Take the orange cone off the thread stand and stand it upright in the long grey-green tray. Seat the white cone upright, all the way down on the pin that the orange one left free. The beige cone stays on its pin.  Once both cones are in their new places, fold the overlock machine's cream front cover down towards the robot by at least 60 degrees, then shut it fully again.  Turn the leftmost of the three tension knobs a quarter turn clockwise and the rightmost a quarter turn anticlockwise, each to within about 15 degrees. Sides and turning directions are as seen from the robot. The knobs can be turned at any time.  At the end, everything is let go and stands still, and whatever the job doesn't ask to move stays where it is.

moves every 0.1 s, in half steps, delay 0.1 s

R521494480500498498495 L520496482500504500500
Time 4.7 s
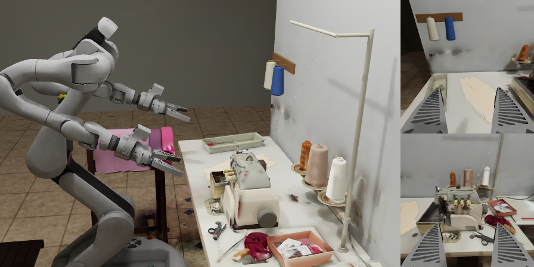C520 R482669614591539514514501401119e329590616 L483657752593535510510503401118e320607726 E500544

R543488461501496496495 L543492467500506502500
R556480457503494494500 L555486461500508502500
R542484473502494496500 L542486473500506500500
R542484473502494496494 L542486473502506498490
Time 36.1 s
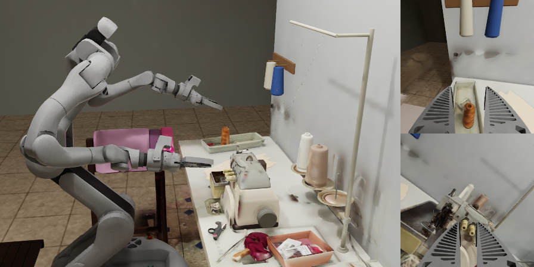C520 R512671631598511517520440422036e365627571 L520660806587542525528499404073e361631774 E500544

R522530454490496499500 L492488497
R511522473494496499500 L494496497
R509518477494498499500 L497496496
R509516475494498499500 L497496496
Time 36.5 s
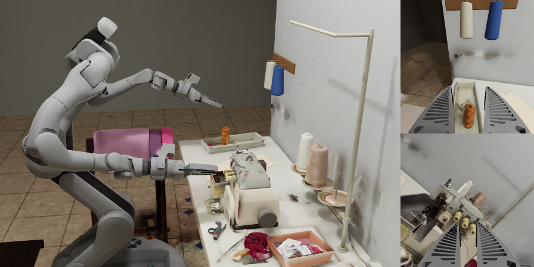C520 R516674623598510518520435426036e368626567 L519658805587542525528499404073e360630774 E500544

R511516475494498499500 L496496498
R509516479 L496494498
R508514483496498501500 L498496498
R506510487 L498498498
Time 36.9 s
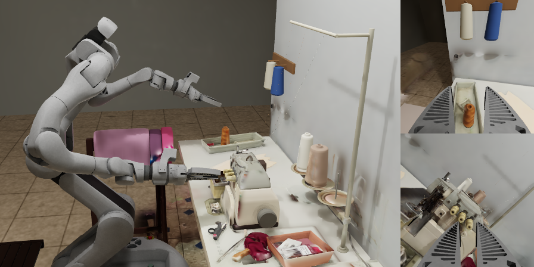C520 R518676619598509519520433429036e370626565 L518656805587542525528499404073e360630774 E500544

R504510488e498500502
R501510490498500502500 L498498498
R501510490
R503508490 L498498498
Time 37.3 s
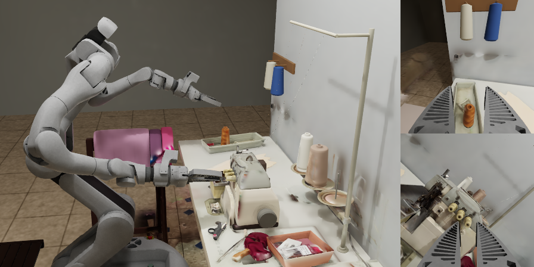C520 R519677617598510519520432430036e370625565 L518656805587542525528499404073e360630774 E500544

R504508488498500500500
R503506494
R502504496
hold
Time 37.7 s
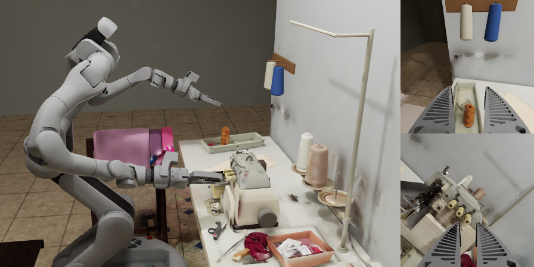C520 R519678615598510519520431431036e370626565 L518656805587542525528499404073e360630774 E500544

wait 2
R510502501
R522506503
R526508505
R526508501
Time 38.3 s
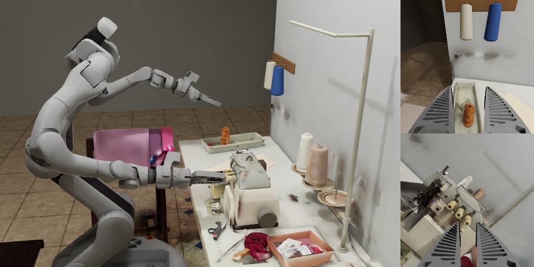C520 R522678616598509519520431431036e372627565 L518656805587543525528499404073e360630774 E500544

R518508500
R516508500
R514508500
R512508498
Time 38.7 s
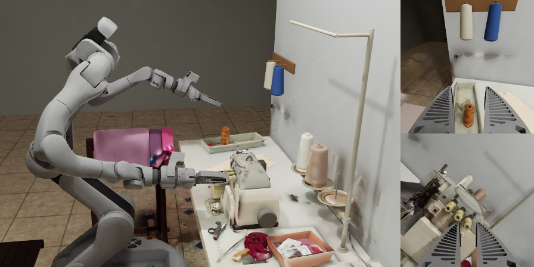C520 R526678617598509520520431431036e374630566 L518656805587543525528499404073e360630774 E500544

R510508499
R508508499
R506508499
R504508499
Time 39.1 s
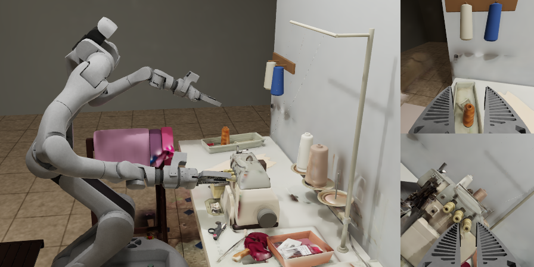C520 R528678617598509519520431431036e375631567 L518656805587543525528499404073e360630774 E500544

R506508499
R504508499500500502495
R502508498500500502495
R500506498500500502492
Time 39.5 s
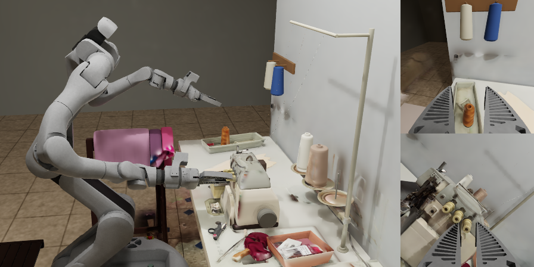C520 R529679617598509519520430431033e376632567 L518656805587543525528499404073e360630774 E500544

R500506500500500502492
R500506498500500500492
R500504498500502500492
R498502500500502500492
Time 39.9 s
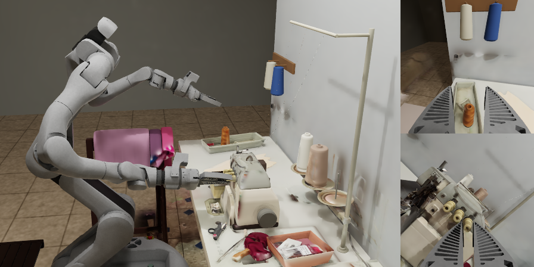C520 R529679617598509520520430431021e376632567 L518656805587543525528499404073e360630774 E500544

R500500500500500500492
R500500500500500500495
R500500500500500500495
R500500500470496496506
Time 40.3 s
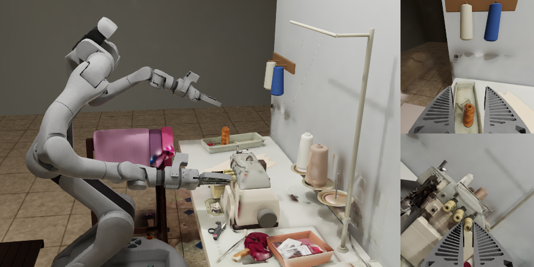C520 R529680617598509519520430431020e377632567 L518656805587543525528499404073e360630774 E500544

R500498500441494490500
R500498498429494487500
R500498498429492487500
R502498500429492489500
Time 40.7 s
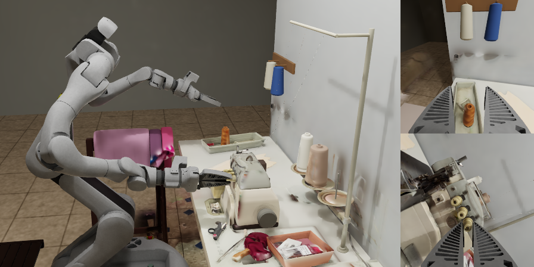C520 R529678617598510519516408464020e380630564 L517656805587543525528499404073e360630774 E500544

R502498500429494489500
R502498500429494489500
R502496500429492489500
R502496500431492489500
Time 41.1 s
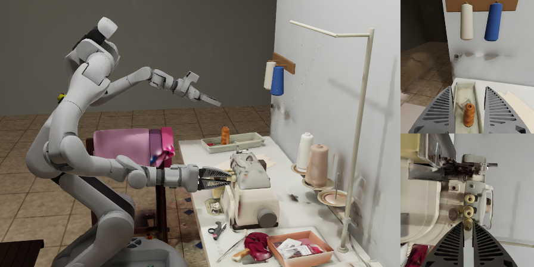C520 R529676618598511518509402515020e386629560 L517656805587543525528499404073e360630774 E500544

R504496501429492487500e529498492
R504496501429492487500e521502497
R502498500429494487500
R502498500459496493500
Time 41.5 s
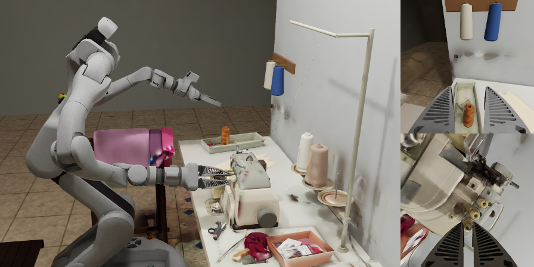C520 R529674620598512517499421562020e392628557 L518656805587543525528499404073e360630774 E500544

R502498498488498498500
hold
hold
hold
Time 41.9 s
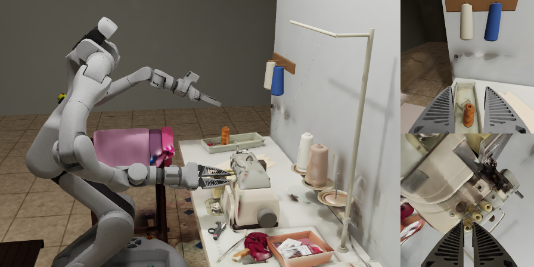C520 R528674620598513517497429571020e393628557 L517656805587543525528499404073e360630774 E500544

hold
R502500500500502500514
R502500500500502500514
R484496498500500500509
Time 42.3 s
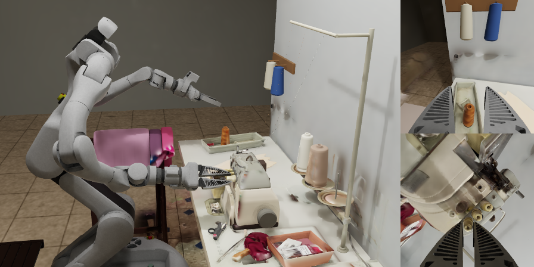C520 R529674620598513517497429570027e393627557 L517656805587543525528499404073e360630774 E500544

R466496496
R457496492
R457498492
R465500506e465498508
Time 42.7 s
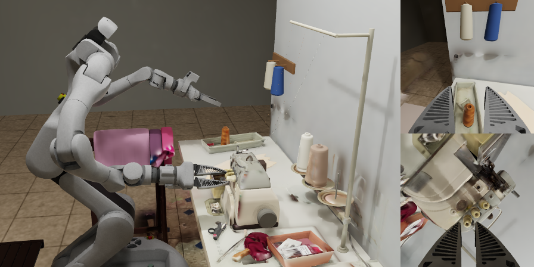C520 R523673619598513517497429571032e391626556 L517656805587543525528499404073e360630774 E500544

R476500517e463510517
R479512536
R486510549
R491508555
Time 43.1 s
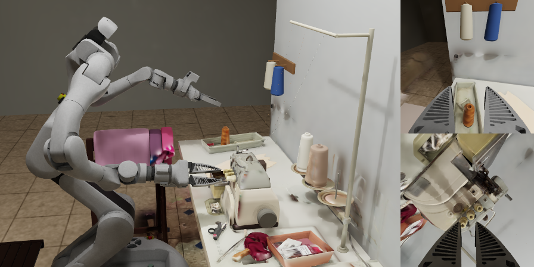C520 R519673624598512517496429571032e385627559 L517656805587543525528499404073e360630774 E500544

R495506552
R498504532
R503504521
R507504523
